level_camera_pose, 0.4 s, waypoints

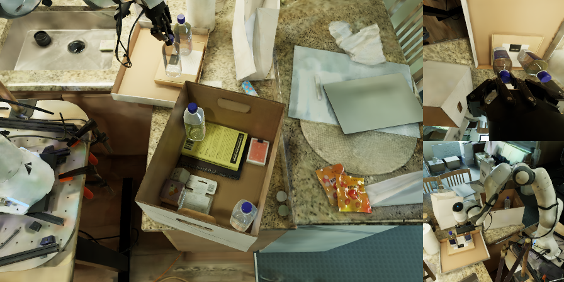R -141 762 776, 28 96 -8, 16 4 99, 30. Camera 976, 1 89 45, 100 -1 0
R465691444528596492516504599030

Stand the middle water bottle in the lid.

R467695448529595495517500599000
